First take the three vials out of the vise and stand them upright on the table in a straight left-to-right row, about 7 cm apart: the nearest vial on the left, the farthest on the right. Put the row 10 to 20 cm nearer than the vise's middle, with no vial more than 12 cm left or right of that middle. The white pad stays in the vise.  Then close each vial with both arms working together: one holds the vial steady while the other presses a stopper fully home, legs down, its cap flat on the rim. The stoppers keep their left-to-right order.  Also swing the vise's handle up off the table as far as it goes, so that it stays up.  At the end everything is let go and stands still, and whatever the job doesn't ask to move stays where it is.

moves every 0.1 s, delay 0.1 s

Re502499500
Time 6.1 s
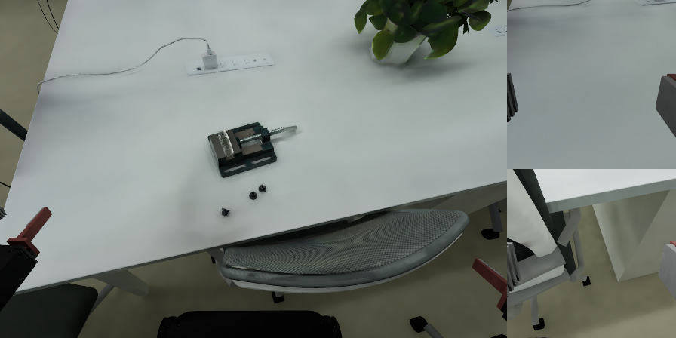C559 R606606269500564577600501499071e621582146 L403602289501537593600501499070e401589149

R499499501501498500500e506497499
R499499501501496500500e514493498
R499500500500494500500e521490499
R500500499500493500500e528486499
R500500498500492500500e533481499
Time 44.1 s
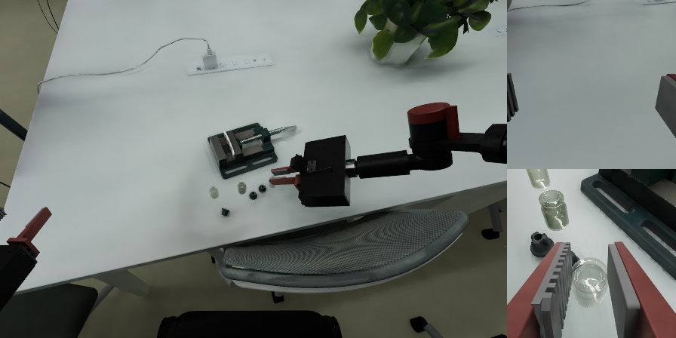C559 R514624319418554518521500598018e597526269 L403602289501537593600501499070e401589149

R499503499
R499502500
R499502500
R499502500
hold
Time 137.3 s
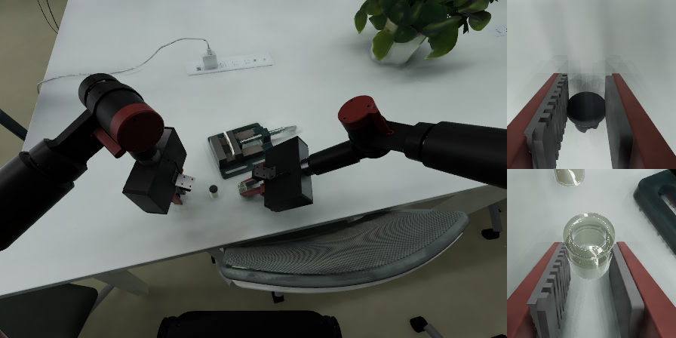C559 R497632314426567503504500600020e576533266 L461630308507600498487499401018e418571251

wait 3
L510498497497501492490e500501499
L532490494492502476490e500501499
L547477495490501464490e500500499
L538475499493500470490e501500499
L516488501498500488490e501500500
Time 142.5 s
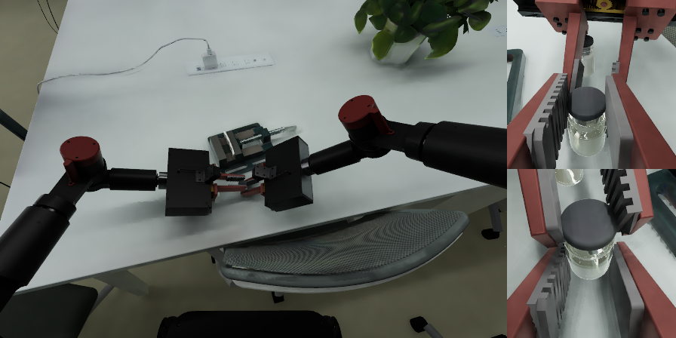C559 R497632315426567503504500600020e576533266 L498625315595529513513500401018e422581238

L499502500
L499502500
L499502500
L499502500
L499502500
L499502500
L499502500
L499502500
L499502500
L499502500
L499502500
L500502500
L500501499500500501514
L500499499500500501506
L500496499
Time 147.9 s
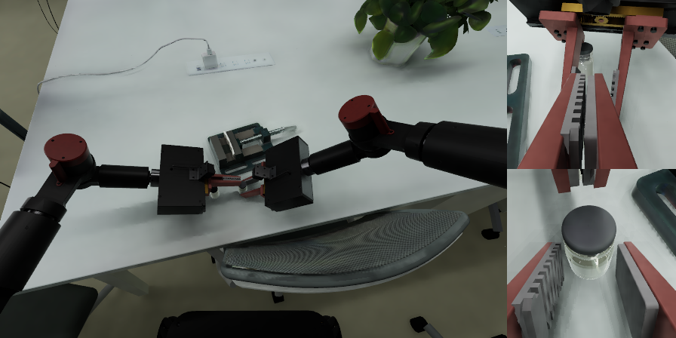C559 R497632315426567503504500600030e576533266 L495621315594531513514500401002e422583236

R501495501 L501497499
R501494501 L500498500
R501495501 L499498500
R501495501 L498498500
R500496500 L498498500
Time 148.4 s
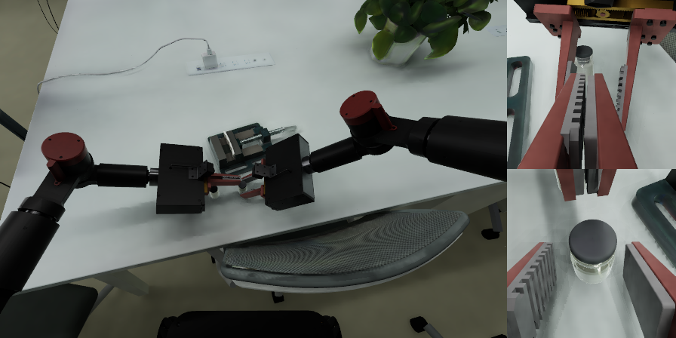C559 R497630314426567502503500600034e576531266 L495620315594531513514500401002e422583236

R500496500 L499498500
R500497500
R501497501 L499499500
hold
R502494500 L498495499
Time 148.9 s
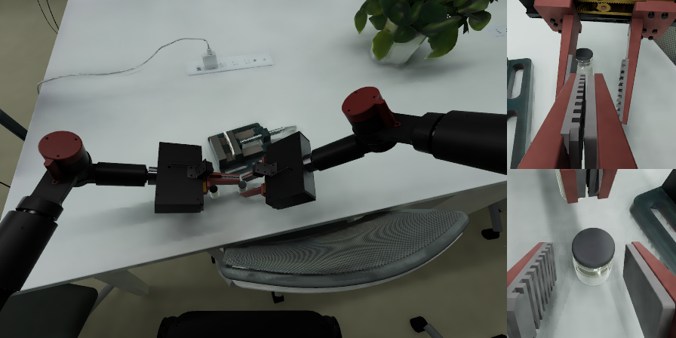C559 R497628314426567502503500600034e577529267 L494619315594531513513500401002e421583235

R503490500 L498490499
R502493501 L499494499
hold
hold
hold
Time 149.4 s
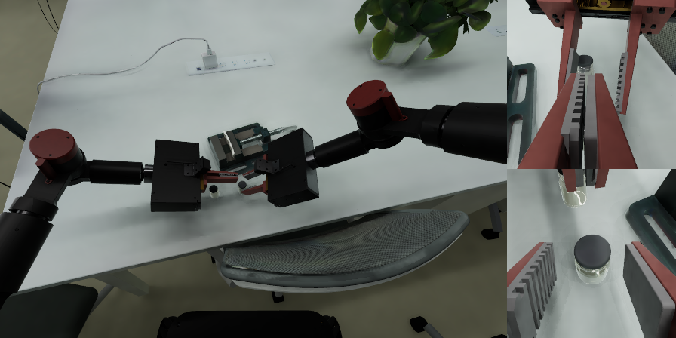C559 R498625314426567502503500600034e578526267 L493617315594531513514500401002e421584235

hold
L500498500500500500528
L501495500500500500528
L501497500500500500519
L500499500500500500506
hold
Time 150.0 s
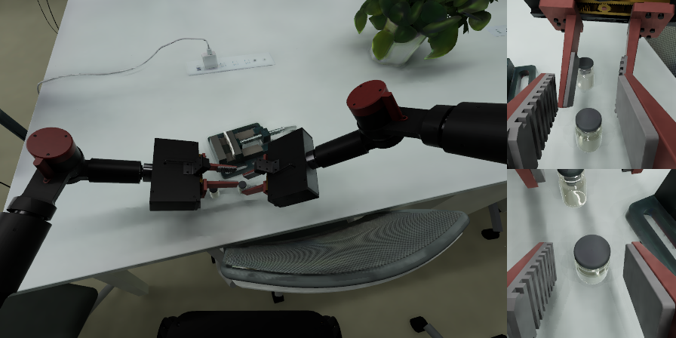C559 R498625314426567502503500600034e578526267 L493616315594531513514500401030e420584234

hold
L481492500499500499500e491502500
L439472497e470505497
L411459490e455507493
L429468486501500501500e464505493
L469487492e484502496
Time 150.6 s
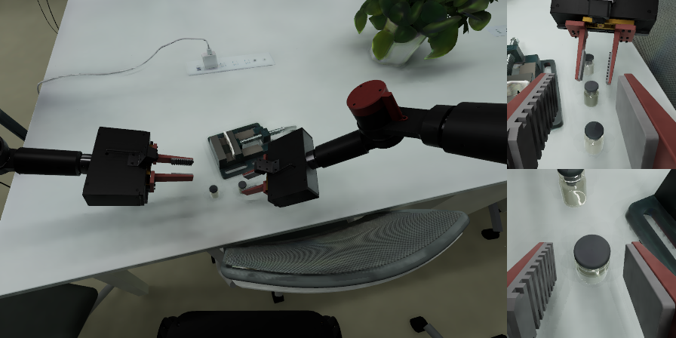C559 R498625314426567502503500600034e578526267 L468604312594530513514499401030e410586233

L495498498
hold
hold
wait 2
R500494500500500500485
R500488500500500500485
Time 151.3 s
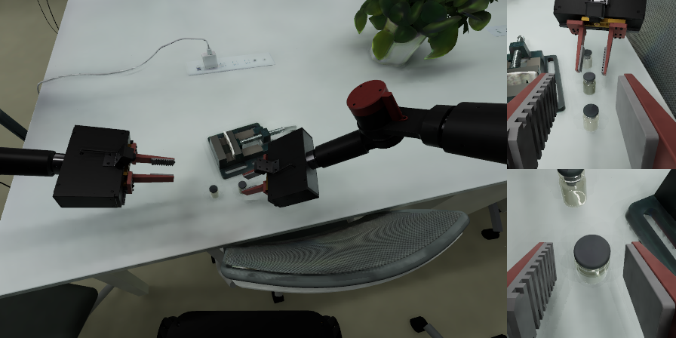C559 R498625314426567502503500600030e578525267 L463602310594531513514499401030e406586232

R500489501500500500493
R500489501
R500488500
R500490500
R500495501
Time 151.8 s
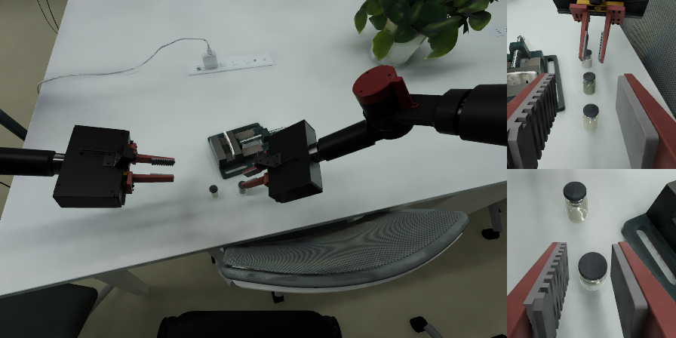C559 R498619314426567502503500600021e579520268 L463602310594531513514499401030e406586232

hold
hold
hold
R500500502501500500500e501500500
R498500507504501501500e501500500
R496500515509503501500e501499500
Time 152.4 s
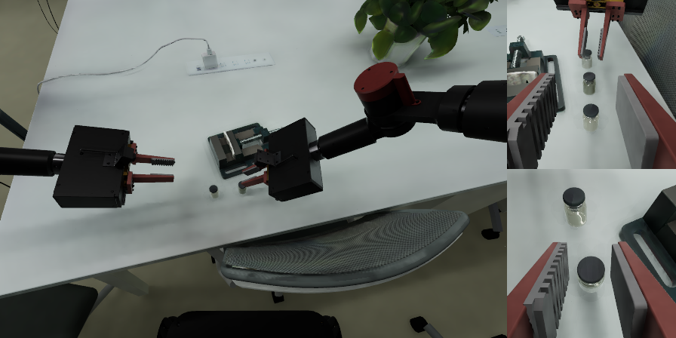C559 R498618315425566504503498600021e579519268 L463602310594531513514499401030e406586232

R496499522512504500500e501499500
R497498528514505500500e501500500
R500498532517506499500e502501500
R504499534518508496500e503500500
R510499536519509493500e502500500
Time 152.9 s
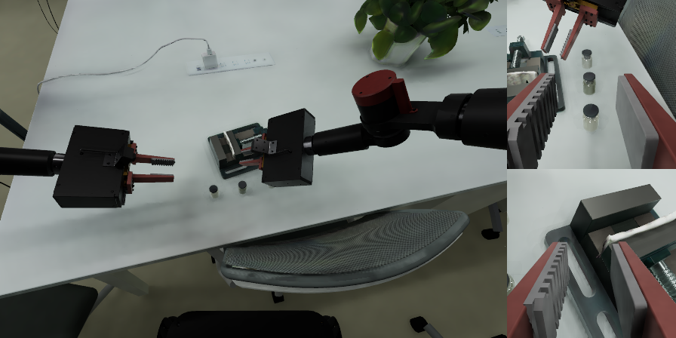C559 R497617330428563528512471595021e580519268 L463602310594531513514499401030e406586232

R515499535519509491500e502500500
R520499531517509489500e502501500
R525500527516509487500e502501500
R528501523514509485500e503502500
R531503517511509484500e502501500
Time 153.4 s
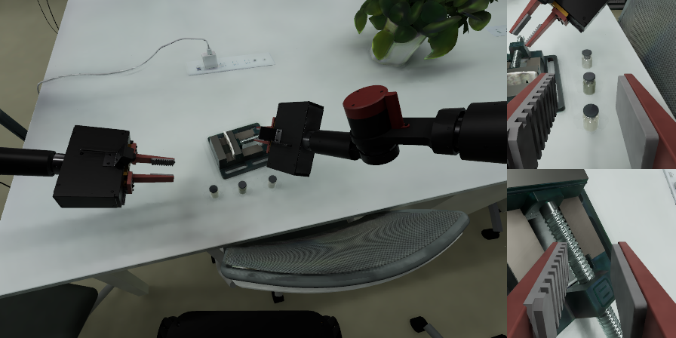C559 R507617347448561560516438577021e581519268 L463602310594531513514499401030e406586232

R532503511508509484500e502500500
R530503506506507484500e502500500
R528503503504506486500e501500500
R523502500502504488500e501500500
R517501499501503491500e501500500
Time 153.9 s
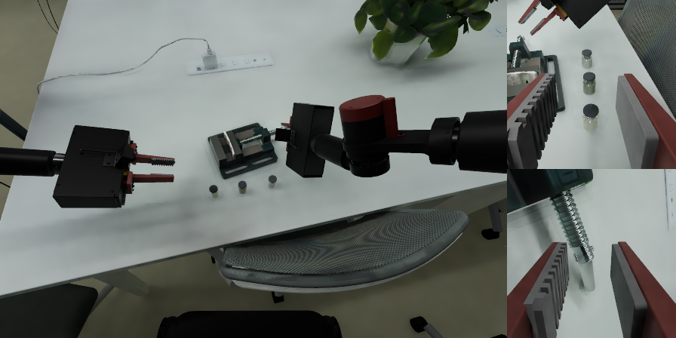C559 R523619351475564573505426567021e582519268 L463602310594531513514499401030e406586232

R510501499501502495500e501501500
R503500500e500501500
hold
hold
hold
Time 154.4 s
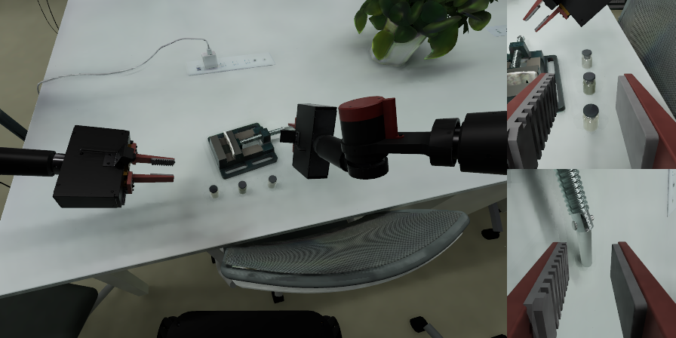C559 R527619351481564574501425566021e582520268 L463602310594531513514499401030e406586232

hold
R499505503e498507499
R496514510e493518498
R495516511e491521497
R497508505e495510498
R499502500
hold
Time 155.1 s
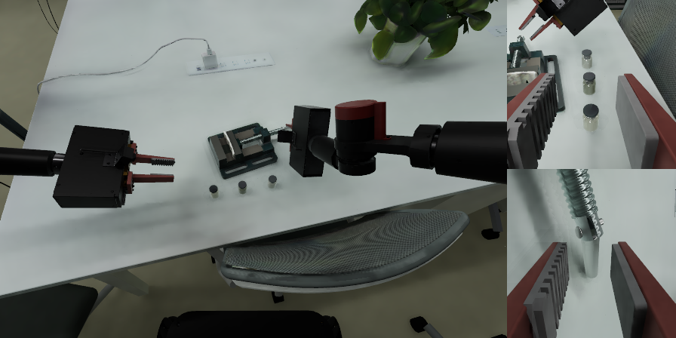C559 R526624355482564574501424566021e580526267 L463602310594531513514499401030e406586232

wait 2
R499502503
R498504505
R499504506
R498504504
R499504503
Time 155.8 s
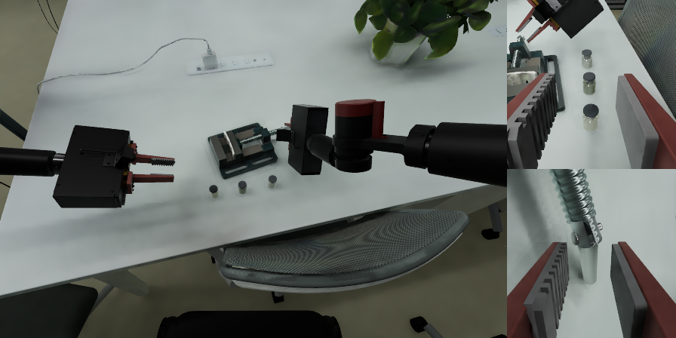C559 R526625357482564574501424565021e579528267 L463602310594531513514499401030e406586232

R499504503
R499503503
R498503503
R499503503
R499503502
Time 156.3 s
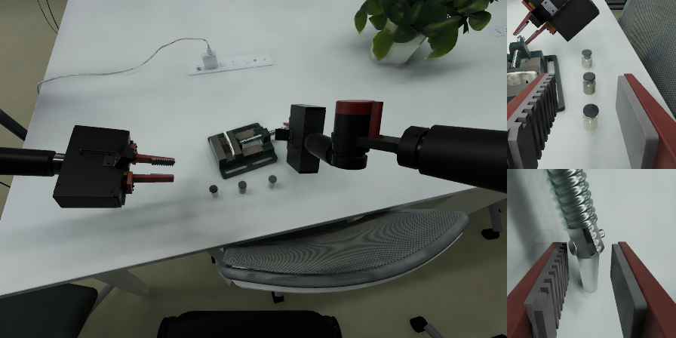C559 R525627358482564574501424566021e577531266 L463602310594531513514499401030e406586232

R499501502
R499501501
R500502502
R499502502
R499502502
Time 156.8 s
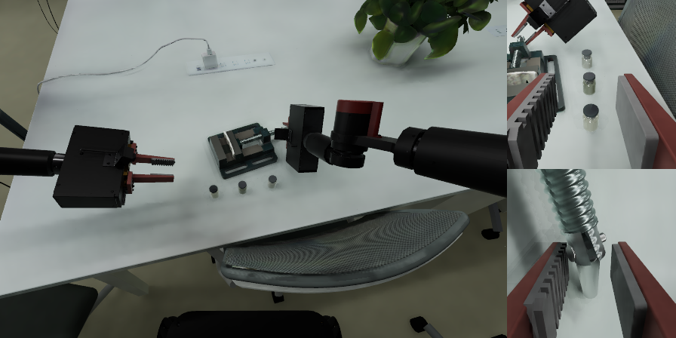C559 R525628360482564574501425566021e576533265 L463602310594531513514499401030e406586232

R499502501
R499502501
R499502502
R500502502
R499502502
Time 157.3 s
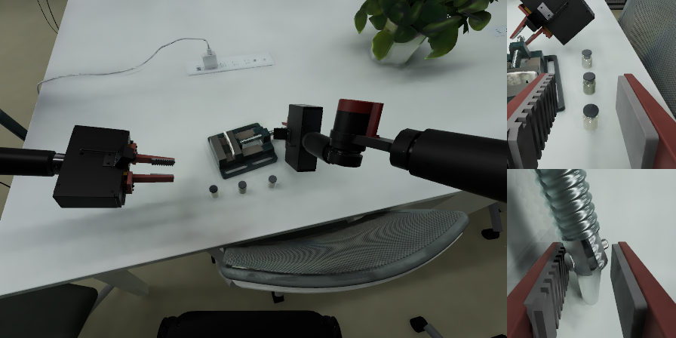C559 R524629361482564574501425566021e576535265 L463602310594531513514499401030e406586232

R499502502
hold
hold
hold
hold
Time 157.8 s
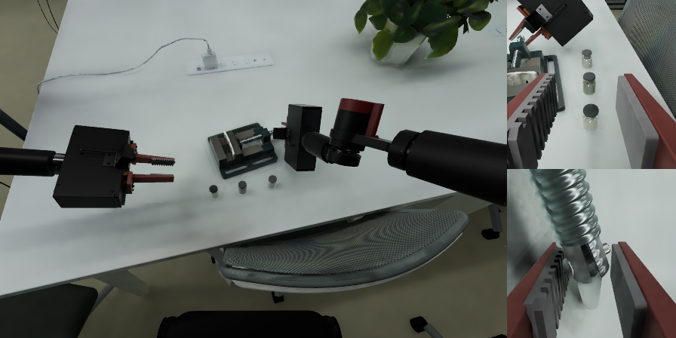C559 R524629361482564574501425566021e575536264 L463602310594531513514499401030e406586232

hold
R504496503503496496500
R508492505505492491500
R506492503508491490500
R505493503510491490500
R502495502507493492500
R501498500503497497500
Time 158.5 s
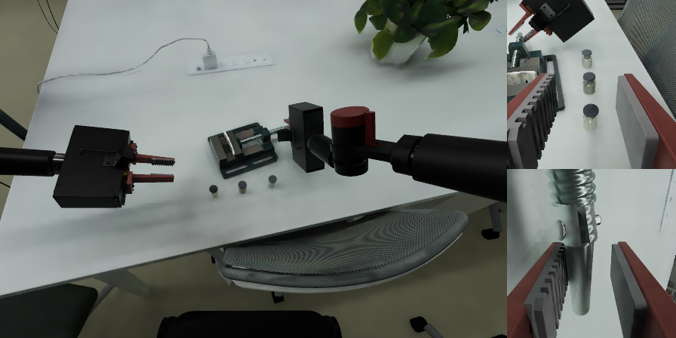C559 R526627362480558579482419555021e576534265 L463602310594531513514499401030e406586232

R500504499500500500500
R499510499498502502500
R498509504
R497508508
R501499507502498497500
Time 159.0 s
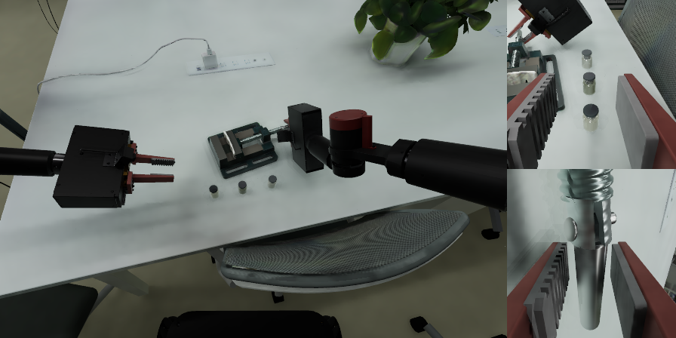C559 R527629364481558579481418555021e575536264 L463602310594531513514499401030e406586232

R504491504505495494500
R504491503505496495500
R501493499505495492500
R499492496506492489500
R497492494505491488500
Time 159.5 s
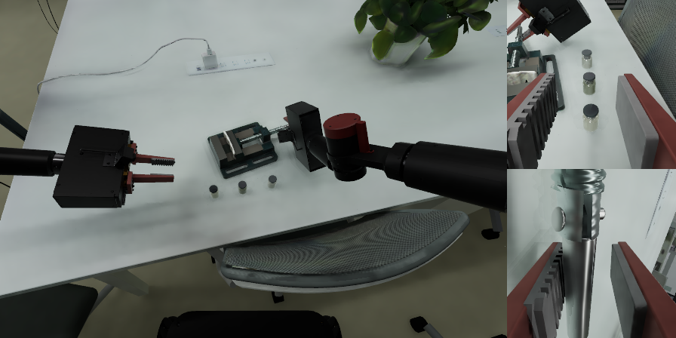C559 R527626364480554582468417546021e574535264 L463602310594531513514499401030e406586232

R498492495504491487500
R498494494504491486500
R497493494504491485500
R496494495504491486500
R496496495503492488500
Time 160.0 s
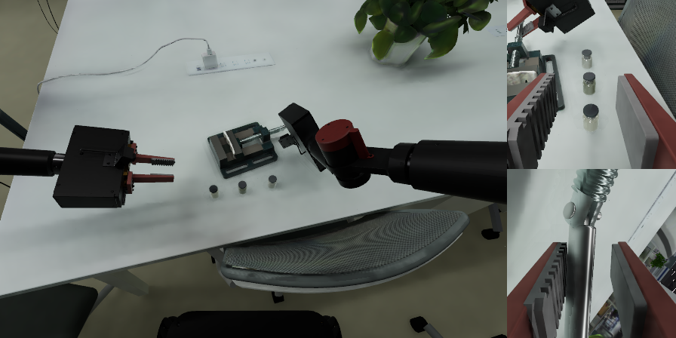C559 R526623361479553583440426532021e573529265 L463602310594531513514499401030e406586232

R497498497502495492500
R497498497502495492500
R498498496503494489500
R498498498502496493500
R498499498502496494500
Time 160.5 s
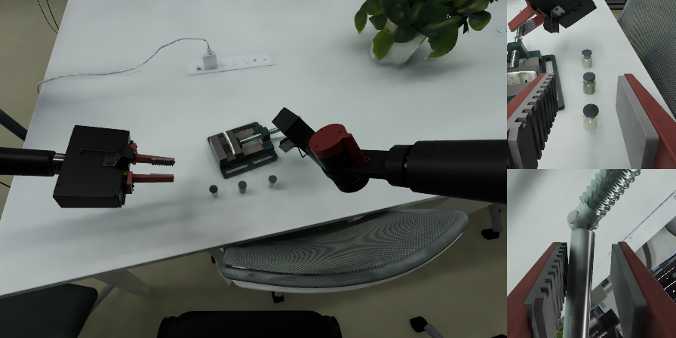C559 R525622359480552583425438521021e570527265 L463602310594531513514499401030e406586232

R498499497502494491500
R498499497502494491500
R499499497502495491500
R498499497502494491500
R498499498502496494500
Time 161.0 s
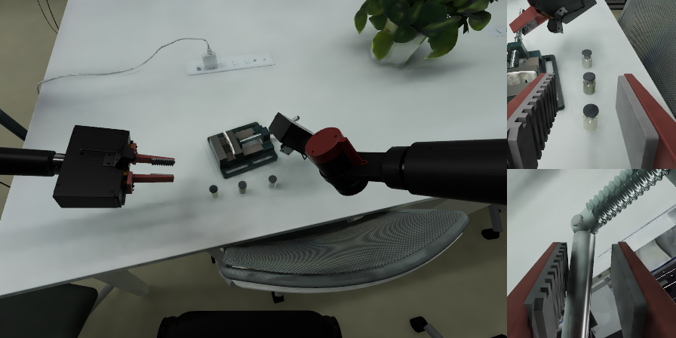C559 R524621358480552583414450511021e568525264 L463602310594531513514499401030e406586232

R499500499502496494500
R498500498502495492500
R499500498502495492500
R498499498501497496500
R498499498500498498500
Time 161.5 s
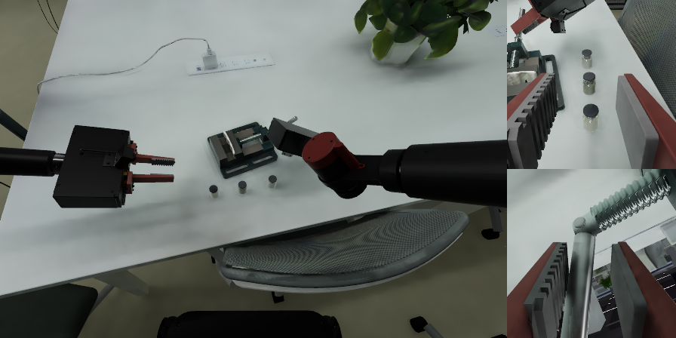C559 R523621357480552583408461502021e567524264 L463602310594531513514499401030e406586232

R498500498500498498500
R498500498501499497500
R498499498
R498499499500499498500e504500501
R498500498500498498500e505501502
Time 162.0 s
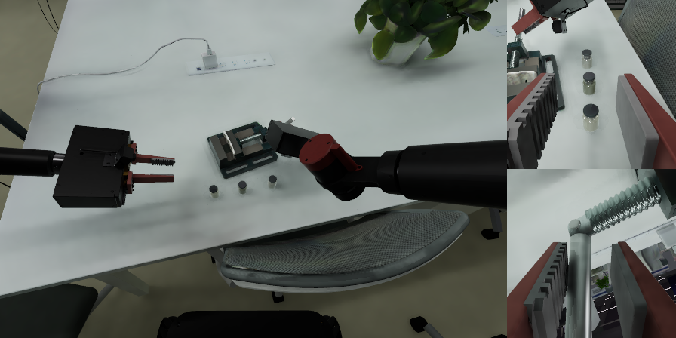C559 R522621356480552583406465499021e566523263 L463602310594531513514499401030e406586232

hold
hold
hold
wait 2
R502497496
R504495492
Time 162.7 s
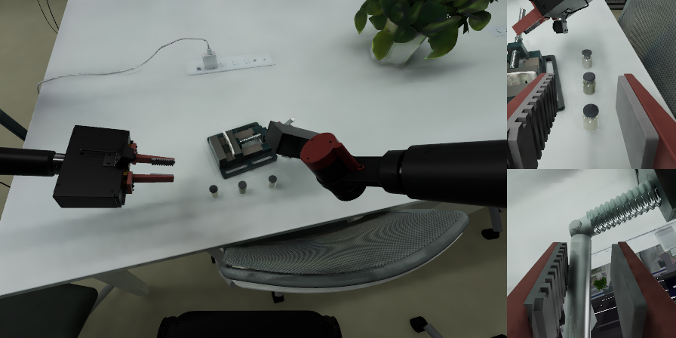C559 R522620355480552583406467498021e567523264 L463602310594531513514499401030e406586232

R505495492
R505496494
R503495492
R503493490
R503492490
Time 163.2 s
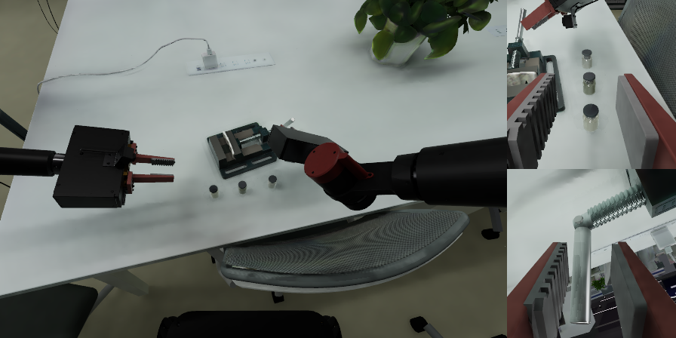C559 R523618350479553582406467497021e568518264 L463602310594531513514499401030e406586232

R503494494
R502493495
R502490494
R502488493
R502493496e505494501
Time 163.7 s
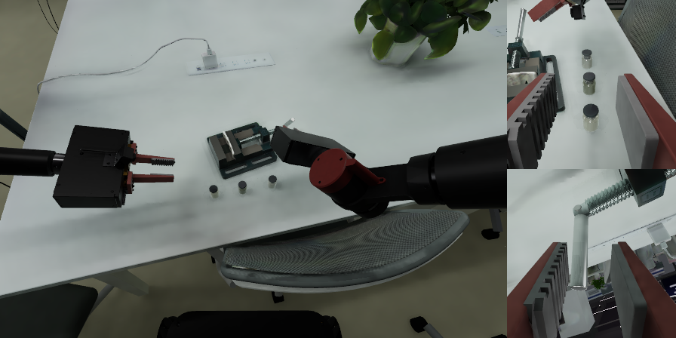C559 R524613346479553582406467497021e568512264 L463602310594531513514499401030e406586232

R501498500e505500502
hold
hold
hold
hold
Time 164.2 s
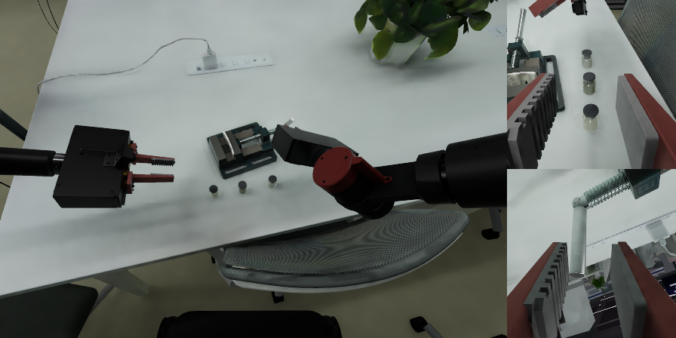C559 R525612346479552583406467497021e569510264 L463602310594531513514499401030e406586232

hold
hold
hold
hold
hold
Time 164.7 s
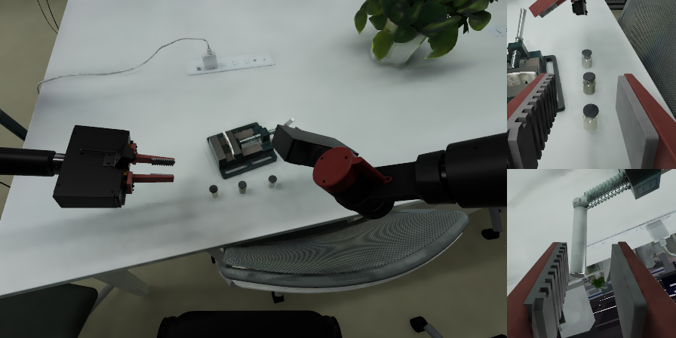C559 R525612346479552583406467497021e569511264 L463602310594531513514499401030e406586232

hold
hold
hold
hold
hold
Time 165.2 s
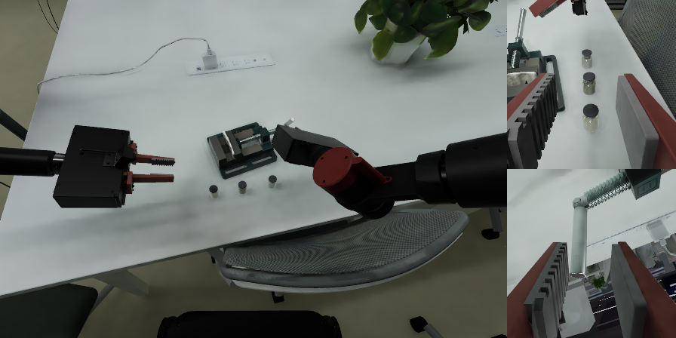C559 R525612346479552583406467497021e569511264 L463602310594531513514499401030e406586232

done
